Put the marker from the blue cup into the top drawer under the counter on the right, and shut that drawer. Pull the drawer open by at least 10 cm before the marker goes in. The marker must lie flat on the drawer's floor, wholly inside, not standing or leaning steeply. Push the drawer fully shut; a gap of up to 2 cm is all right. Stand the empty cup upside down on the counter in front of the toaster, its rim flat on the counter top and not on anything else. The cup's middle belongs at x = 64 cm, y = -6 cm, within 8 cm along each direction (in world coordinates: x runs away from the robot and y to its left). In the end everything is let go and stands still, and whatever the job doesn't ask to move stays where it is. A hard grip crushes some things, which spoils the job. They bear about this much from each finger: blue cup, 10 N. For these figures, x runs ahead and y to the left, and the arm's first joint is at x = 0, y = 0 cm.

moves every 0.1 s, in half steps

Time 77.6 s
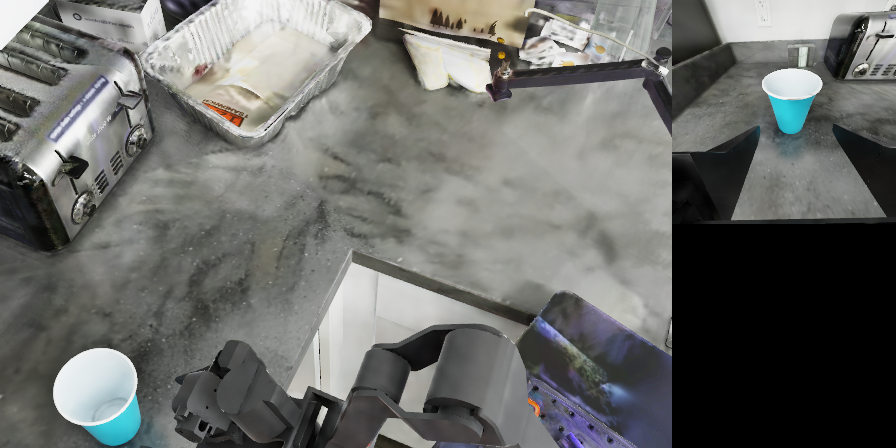C555 R452729344416544531535501594086

hold
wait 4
R492506503501500503500
R486516507503500503500
R479516508502500505500
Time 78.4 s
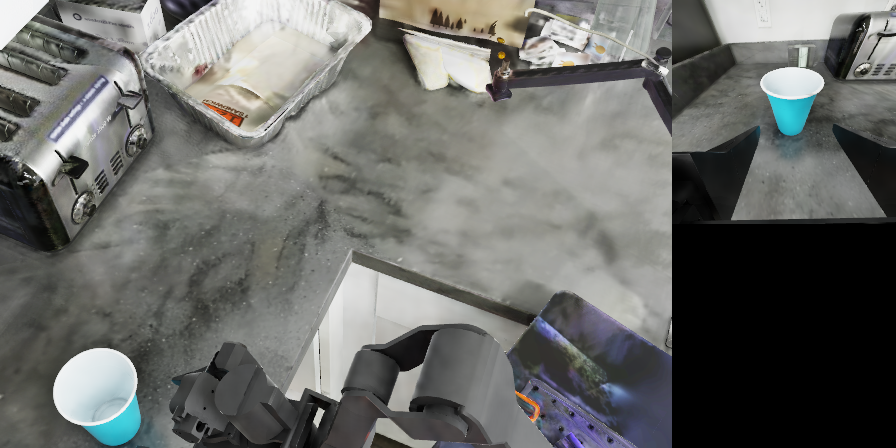C555 R450731345415542531535501594086

R479514508502500505500
R479514508502500505500
R480514507502500505500
R478514506502500505500
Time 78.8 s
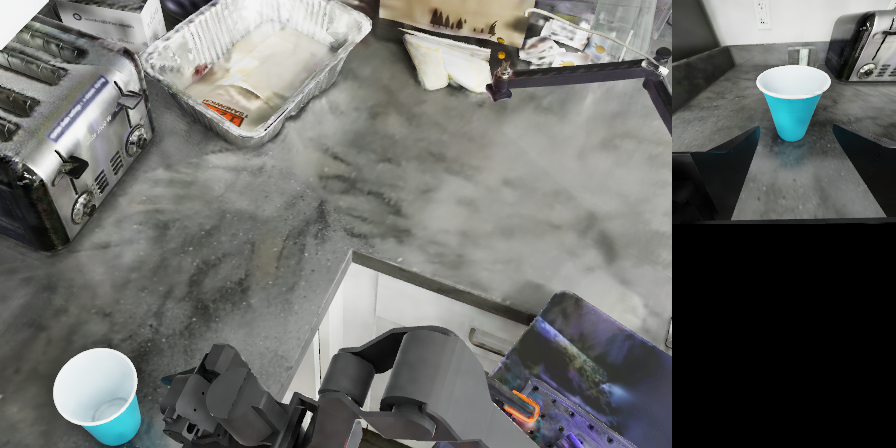C555 R446734347413539532535501594086

R479514508502500505500
R479516508502500505500
R480514507504500506500
R480516507503500508500
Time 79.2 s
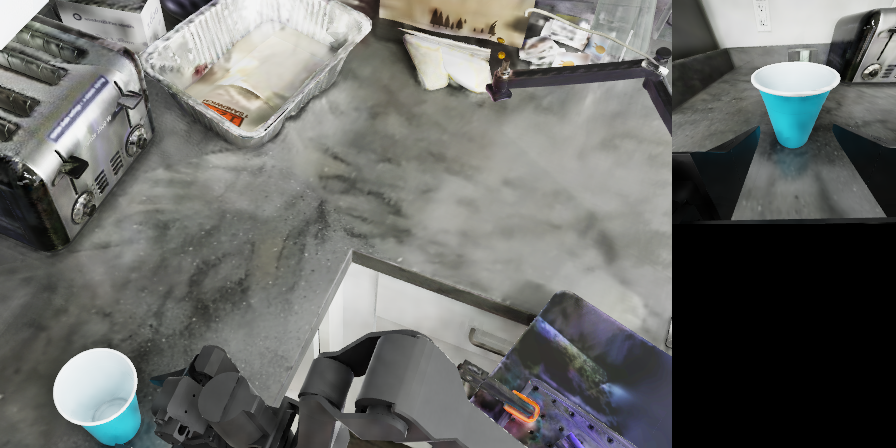C555 R442737348412535532535501594086

R479514508503500508500
R479514508503500508500
R479512508502500510500
R482514507504500511500
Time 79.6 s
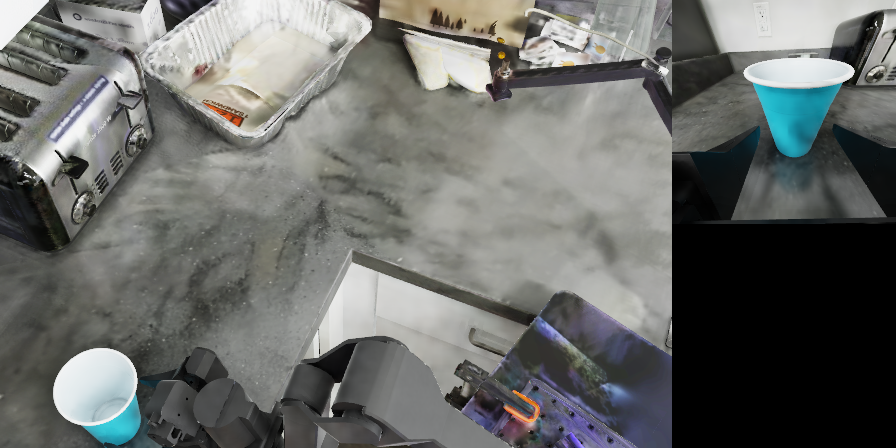C555 R438741350410529533534501594086

R480514507504500511500
R482512507505500513500
R482512507505500513500
R482510507506500516500
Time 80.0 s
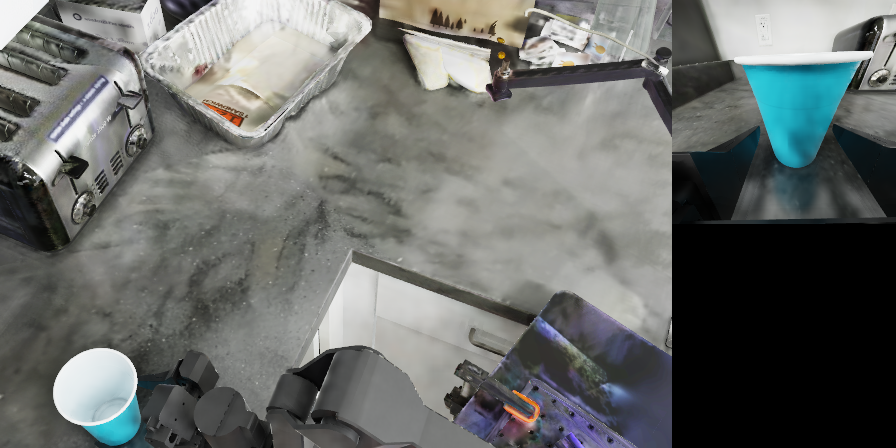C555 R434743351408519534534501594086

R480512507504500515500
R480510507504500515500
R482510506505500513500
R489504504503500508495
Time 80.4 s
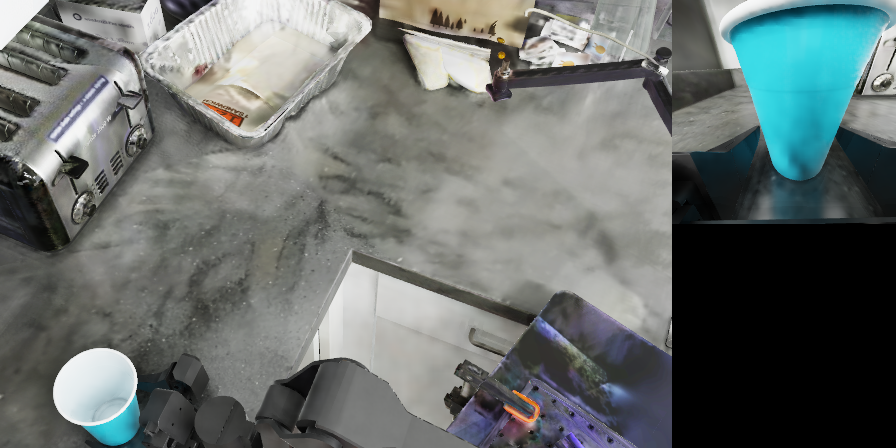C555 R431746352406510534534501594084

R496500500501500503495
R500498500502500501495
R500500500500500500495
R499498502500500500495
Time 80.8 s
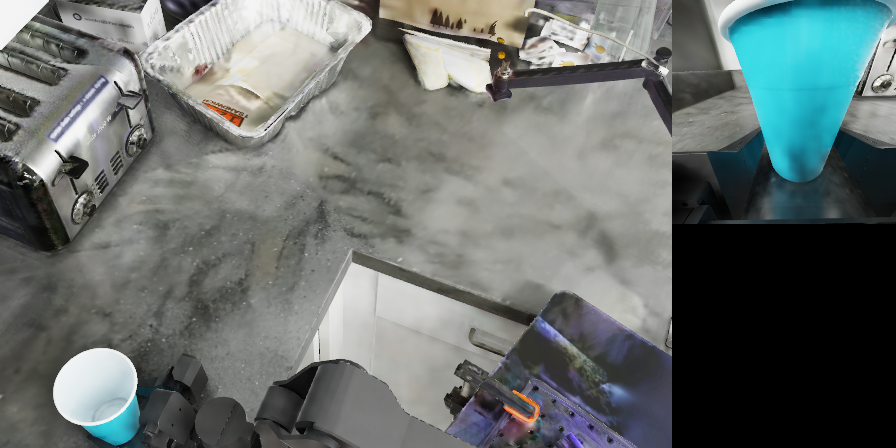C555 R430746352406509534534501594072

R498498499500500500495
R500498500502500501495
R500498500500500500495
R498498499500500500495
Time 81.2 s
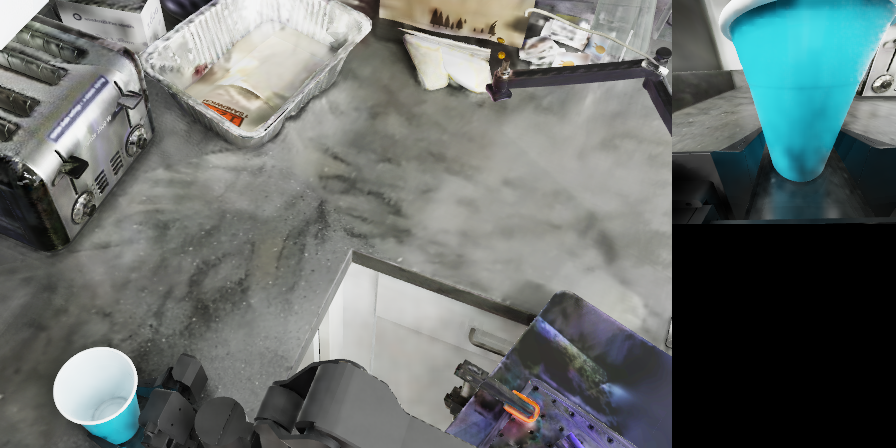C555 R430745352406509534534501594069

R500500500500500500495
R502500501500500500495
R500500500500500500509
R500490500
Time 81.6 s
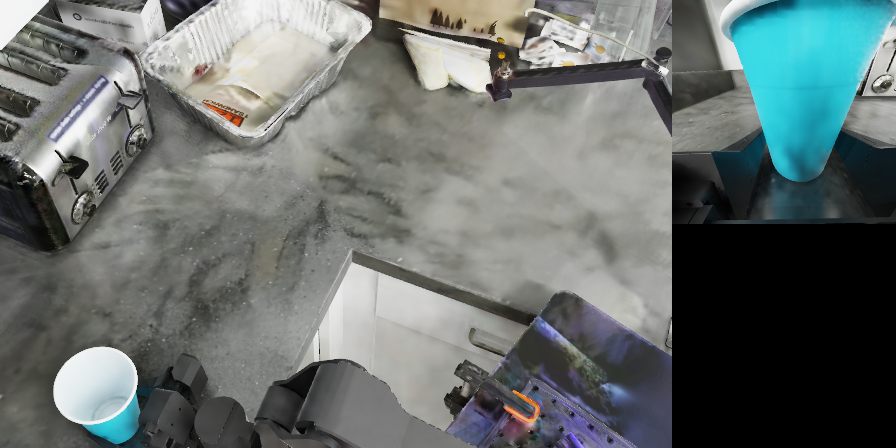C555 R430745352406509534534501594069

R500476500
R500470500499500497500
R500472500
R498474499
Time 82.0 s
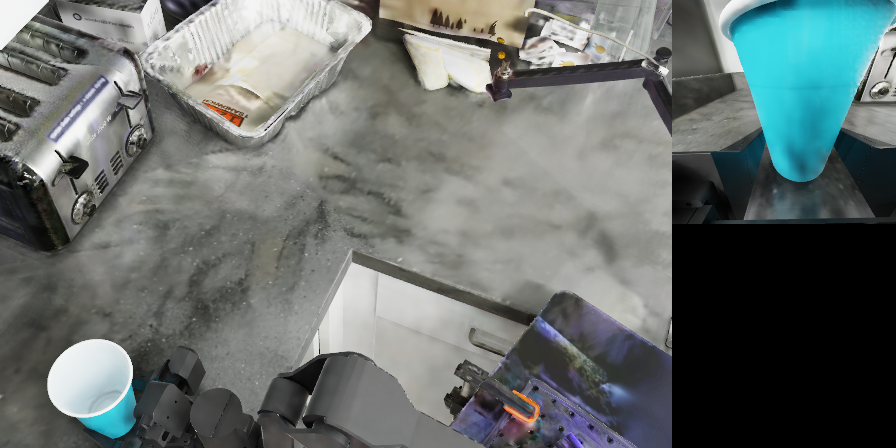C555 R430740353407510534534501594069

R500472500499500497500
R502470501
R500470500
R500472500
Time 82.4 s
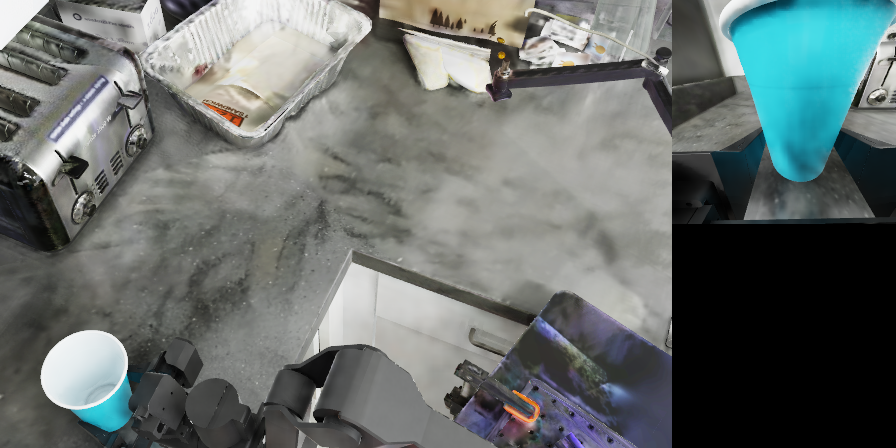C555 R430734352407512534534501594069

R500474500499500497500
R500472500
R500472500499500497500
R500472500
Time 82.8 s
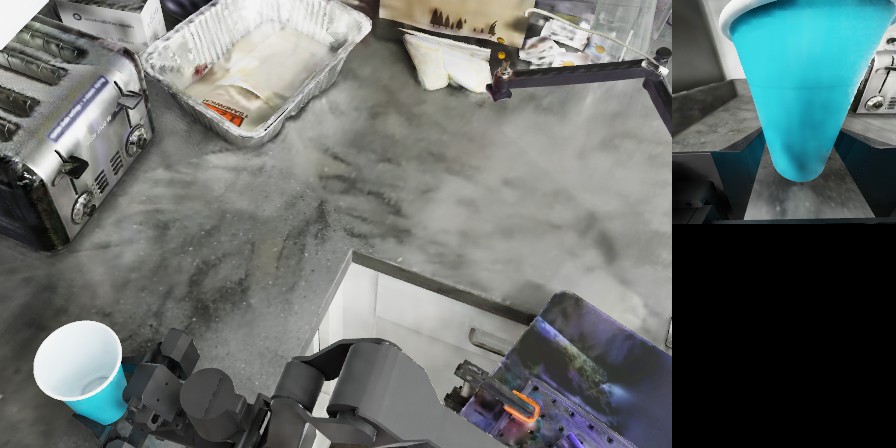C555 R430729353407513534534501594069

R500472500499500497500
R502484501
R500492500
hold
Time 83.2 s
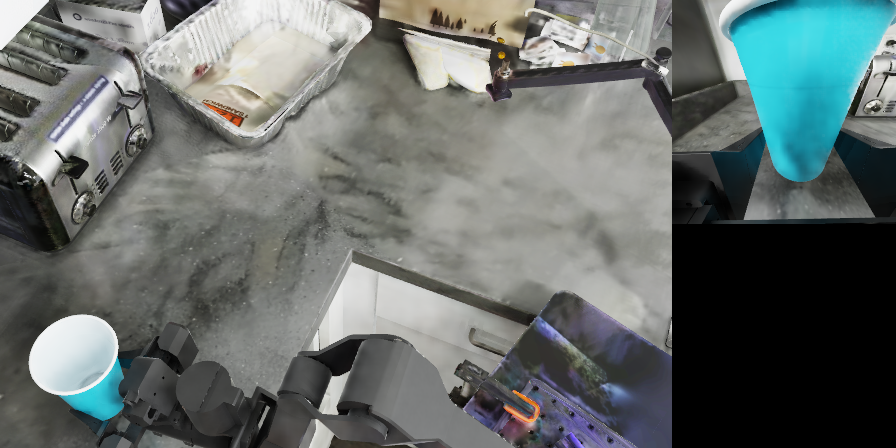C555 R430726353407514534534501594069

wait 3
R499500502503500499500
R499498506508500497500
R501500509513500495500
R501500513516500494500
R502500516518500493500
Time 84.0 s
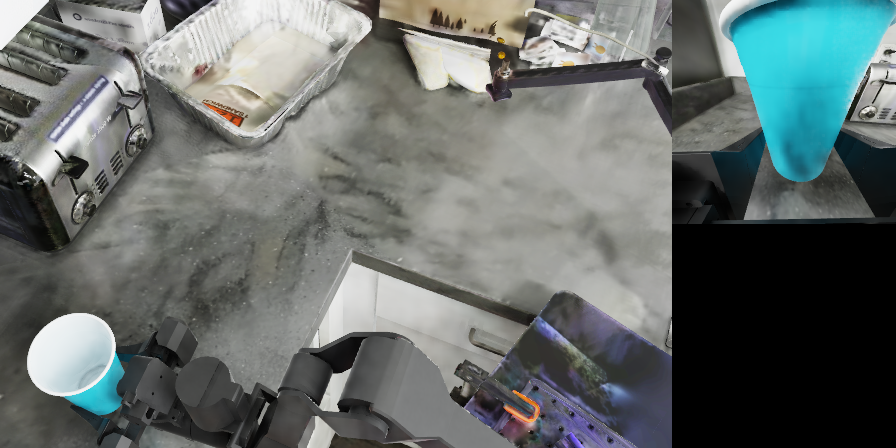C555 R430726354407514535534492594069

R501500518523502492500
R498502519525500491500
R501502524528500490500
R502500527532502487500
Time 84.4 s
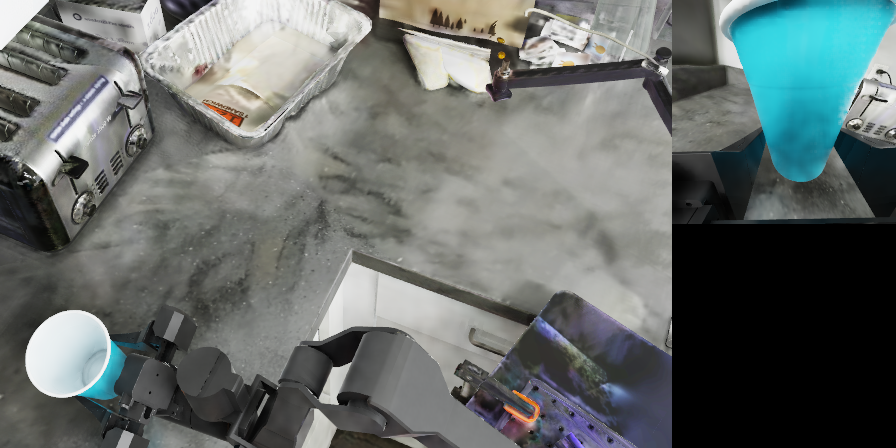C555 R430726359408513537533473591069

R502500527532502486500
R502502531535502484500
R504502532538502483500
R503500534540502482500
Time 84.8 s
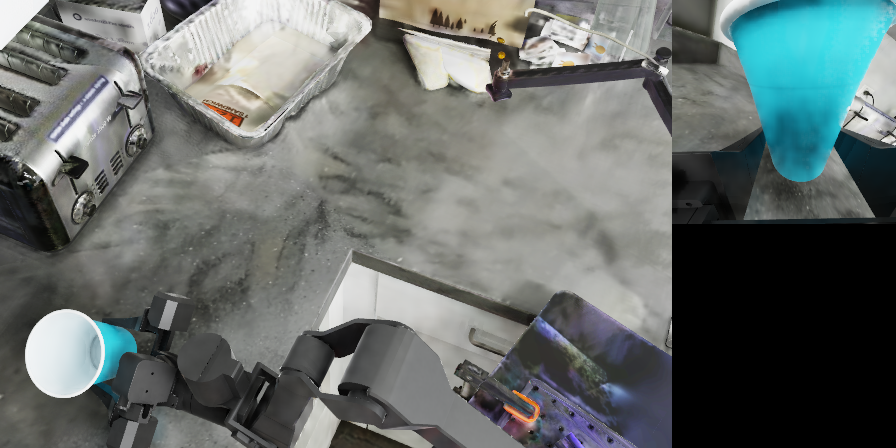C555 R430726364410513541529448581069

R503500534543502481500
R504502537543502481500
R505502539544502479500
R505500539544502478500
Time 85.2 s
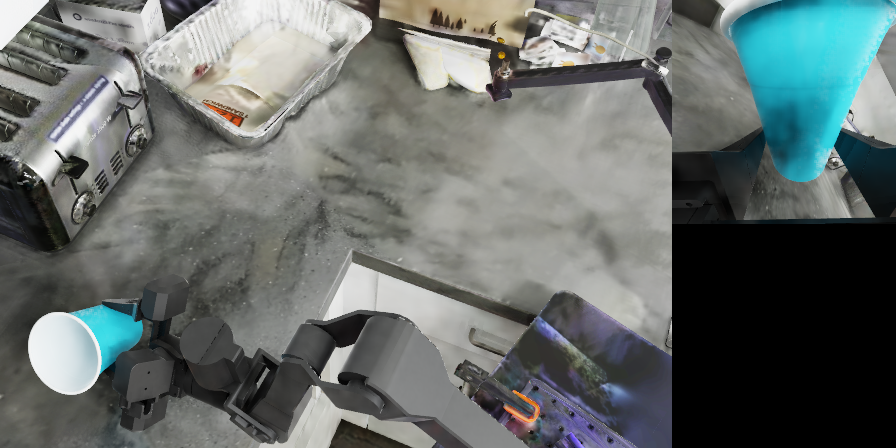C555 R431725371411512545520423561069

R507500540547502477500
R507502540548502475500
R508500543548504475500
R509500541549504473500
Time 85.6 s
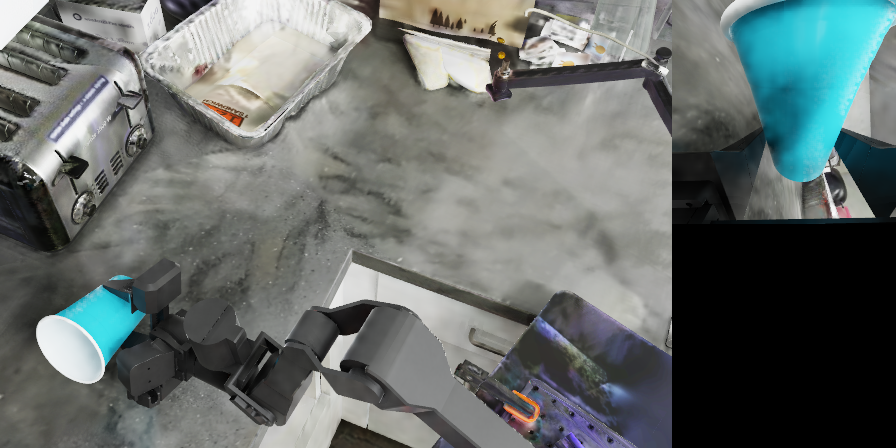C555 R432725379414511549506406532069

R510500543549502473500
R510500543547502472500
R512500544548504470500
R512500542548504470500
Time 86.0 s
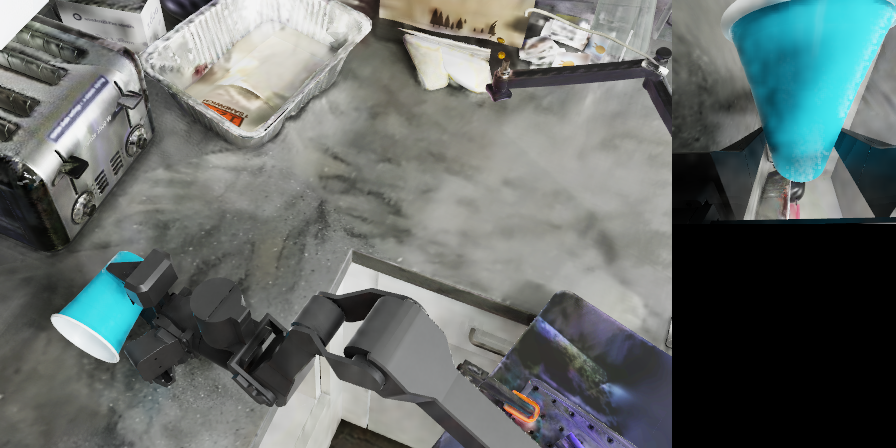C555 R434725388416511554487401500069

R511498541548504470500
R512498542546504470500
R513500540546504470500
R513498540543504471500
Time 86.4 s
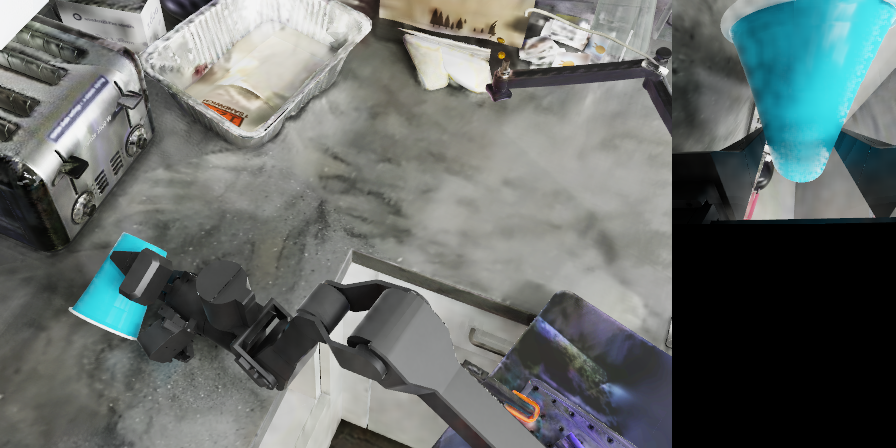C555 R436725395419510558467411469069

R514498539543504471500
R514500539541502470500
R515500537539502469500
R517502538539504469500
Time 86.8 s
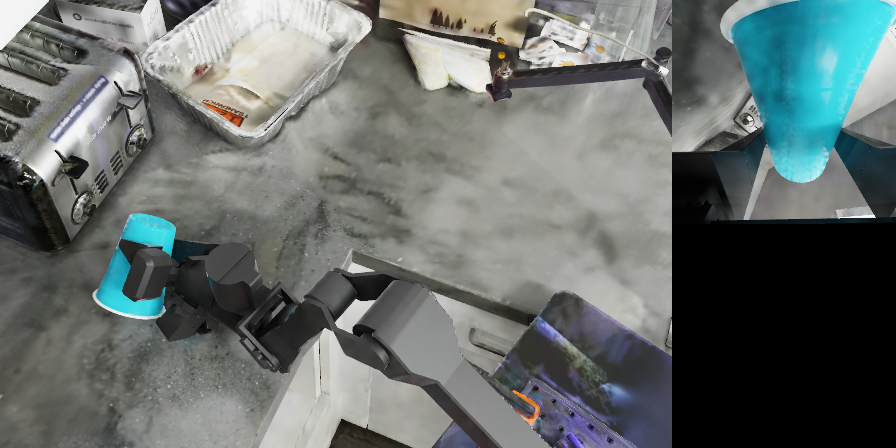C555 R439725403422509562450432447069

R514502534536504472500
R514500532534504471500
R513500530533504473500
R513502530531504474500
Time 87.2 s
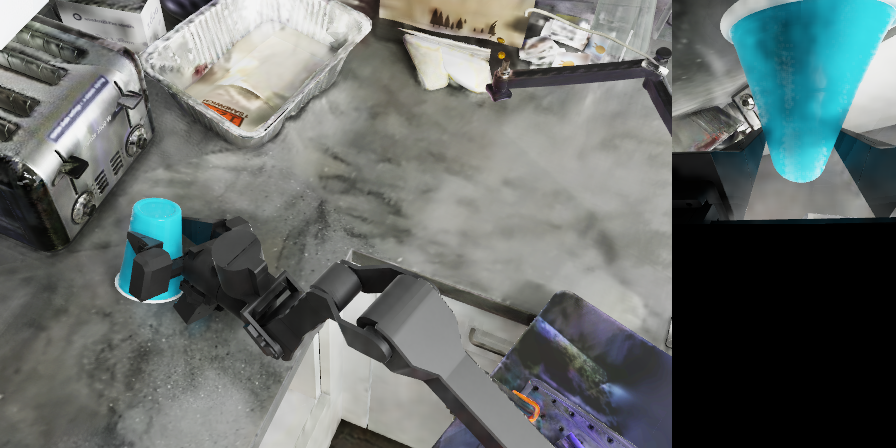C555 R442725409424509565439457434069

R513500530530504476500
R512500527527502477500
R512500523525502478500
R511502520521502481500
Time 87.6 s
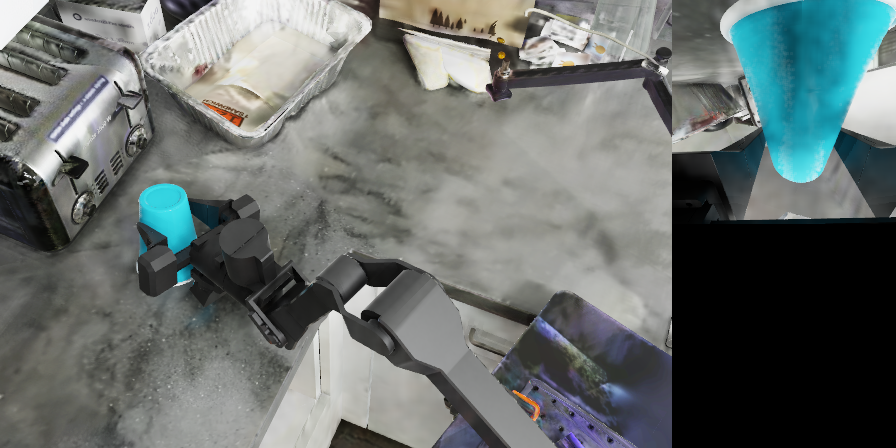C555 R444725414427508567433479429069

R510502517518502484500
R509502515515502485500
R509498515514502487500
R508504512511502489500
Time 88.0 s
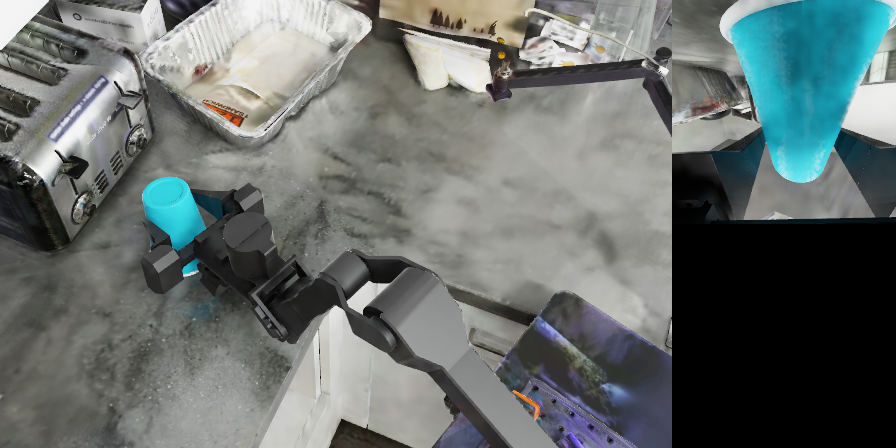C555 R445725417428508569431493428069

R505502509508502492500
R504502506
hold
hold
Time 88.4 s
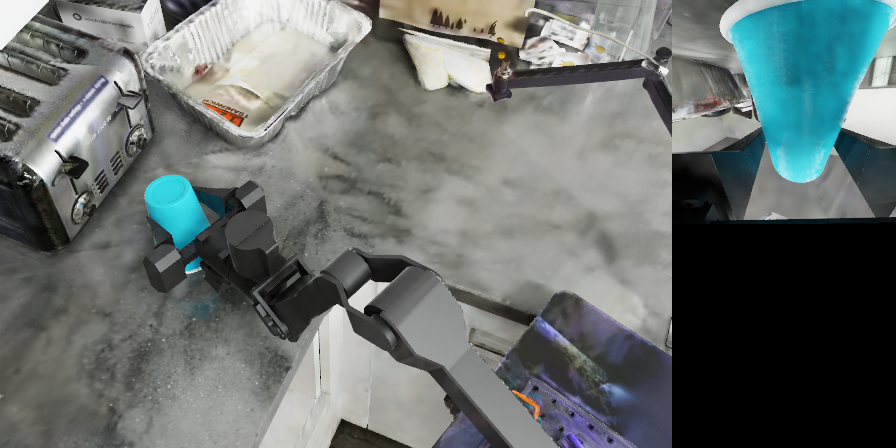C555 R446725418428508569431496428069

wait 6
R498508499
R498512499
R500516500
R500516500
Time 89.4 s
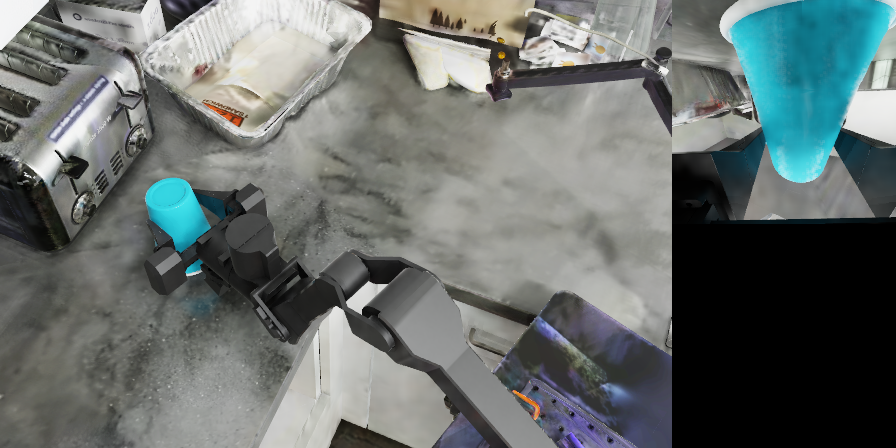C555 R446728418428508569431496428069

R500516500
R500516500
R503512497
R507508494
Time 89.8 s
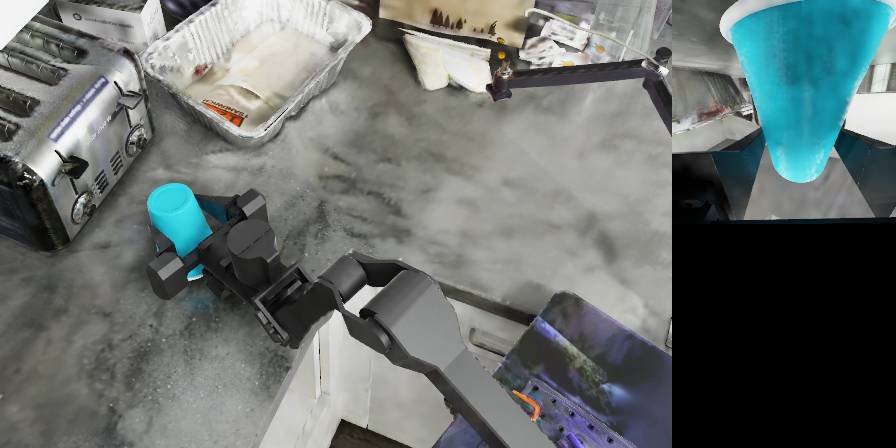C555 R446730418428508569431496428069

R510508491
R510506491
R508504491
R508504491
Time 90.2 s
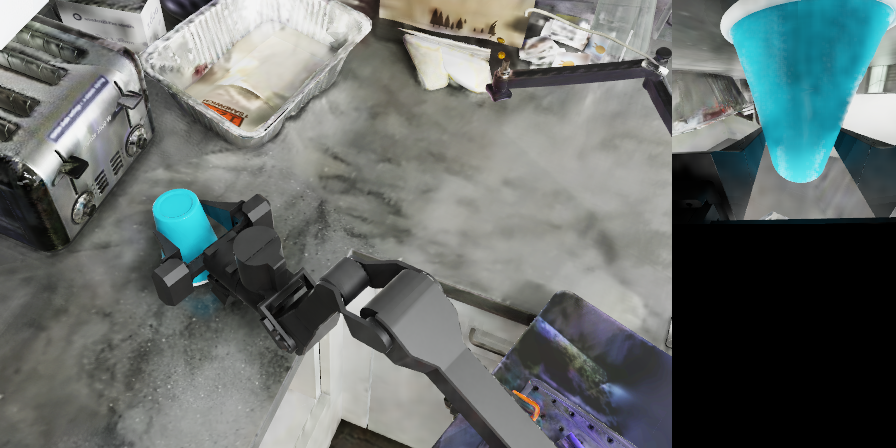C555 R448731416428508569431496428069

R505504493
hold
R499500497500500500517
R499502497500498500517
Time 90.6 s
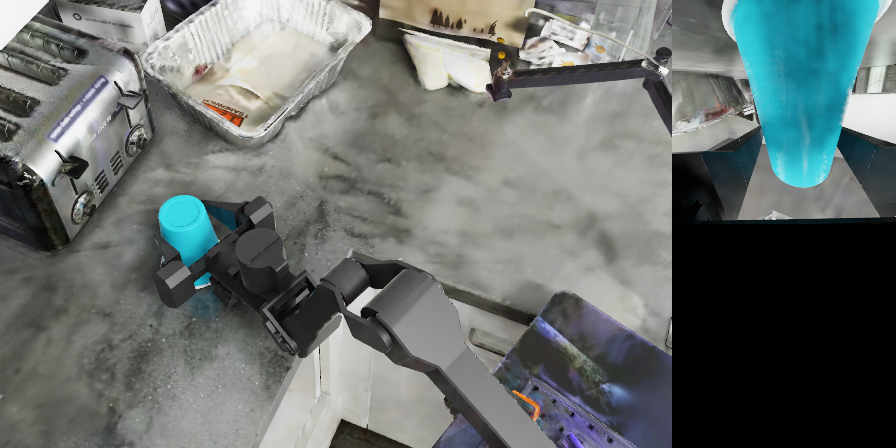C555 R449731415428508569431496428083

R500502500500500500508
hold
R500498500
hold
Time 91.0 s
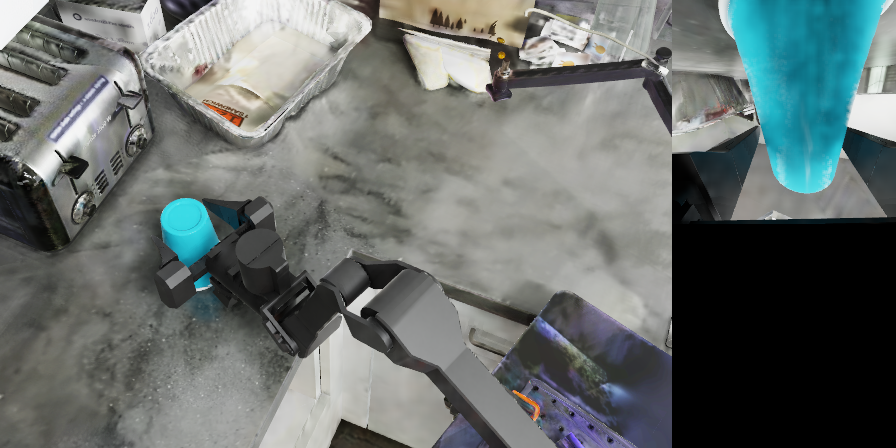C555 R449731415428508569430496428086

R503488497
R507480494
R506472492
R508474492
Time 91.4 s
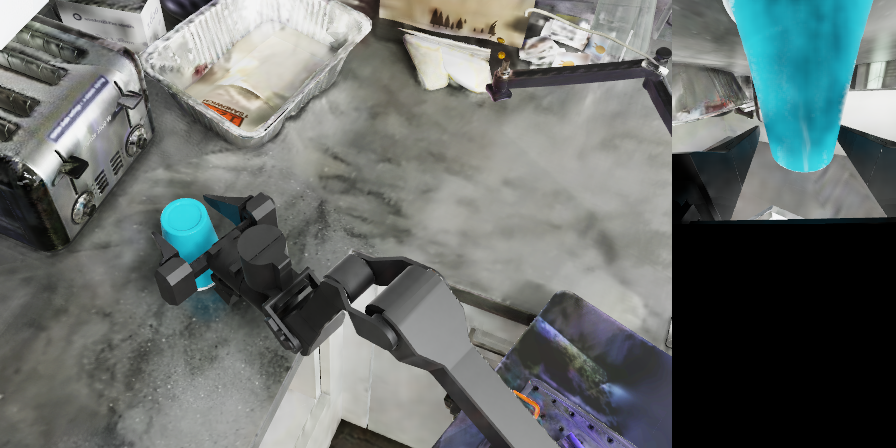C555 R450727414428508569430496428086

R508476491499498497500
R510476491
R511474489498500499500
R511474489498502499500
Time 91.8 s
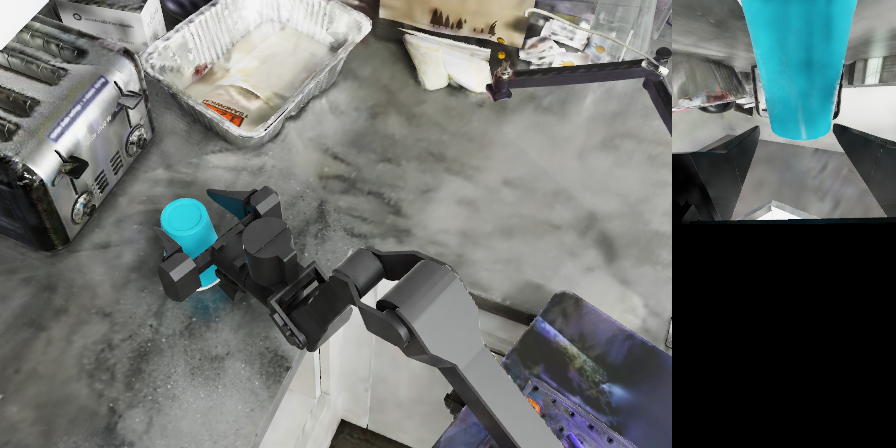C555 R452722413428509569431497428086

R510476487497500497500
R511478489495500496500
R511476489
R510478487497500497500
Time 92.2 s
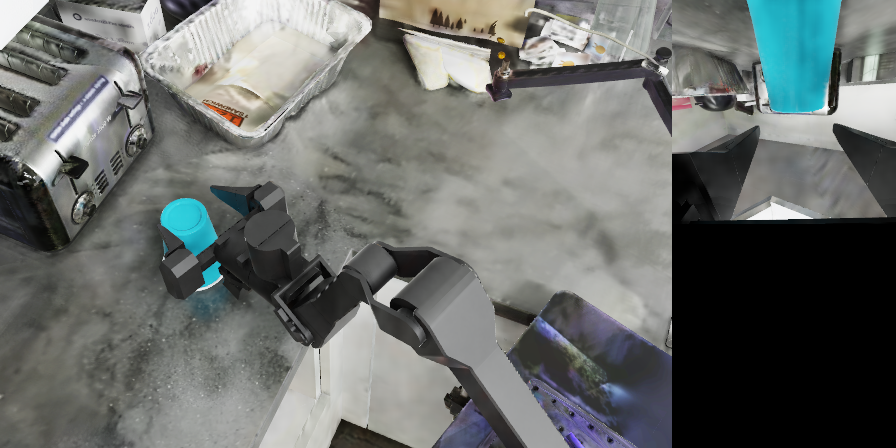C555 R454717410428512569430497428086

R512476488497500497500
R513474490497500497500
R508484492
R503496497
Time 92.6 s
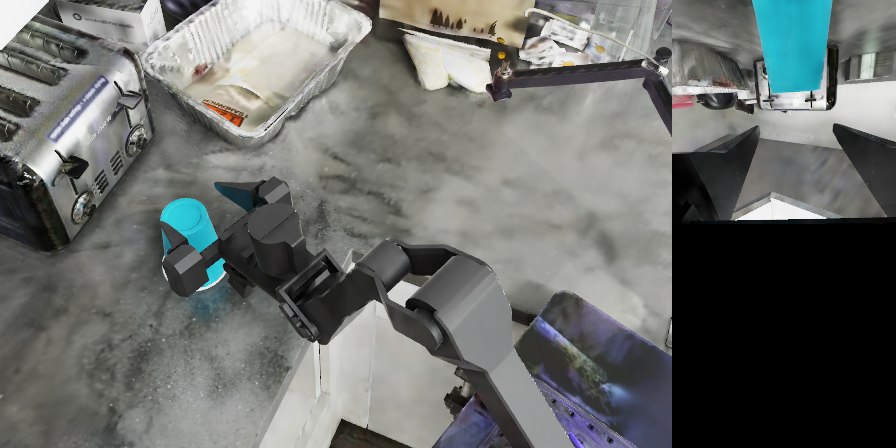C555 R456714409429514569430497428086

R500500500
hold
hold
hold
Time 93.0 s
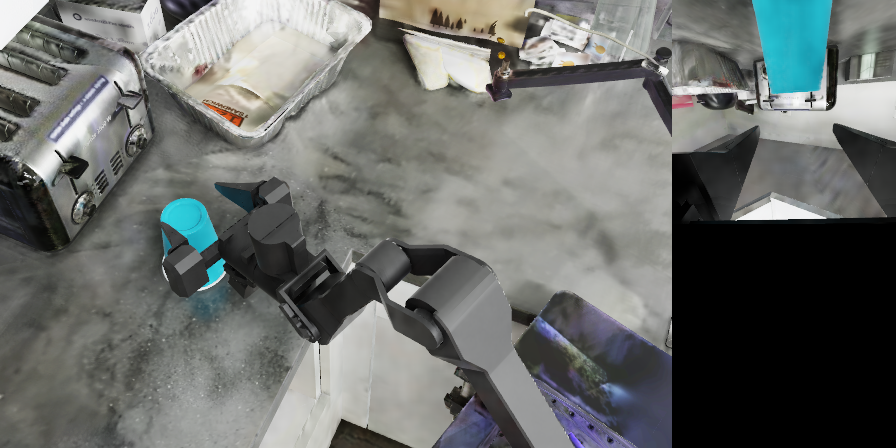C555 R456714409429514569430497428086

hold
hold
hold
hold
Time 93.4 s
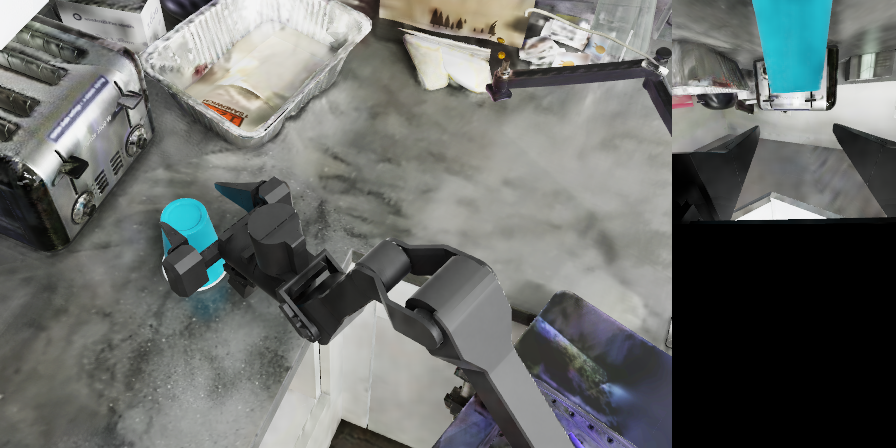C555 R456714409429514569430497428086

hold
hold
hold
hold
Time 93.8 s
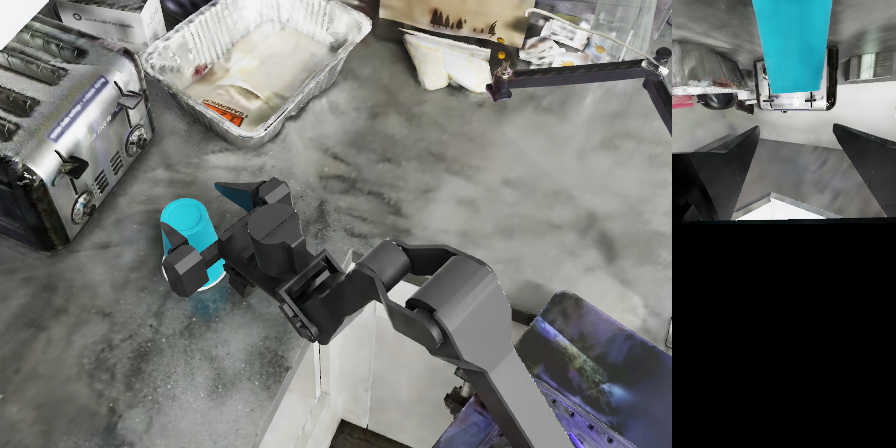C555 R456714409429514569430497428086

done
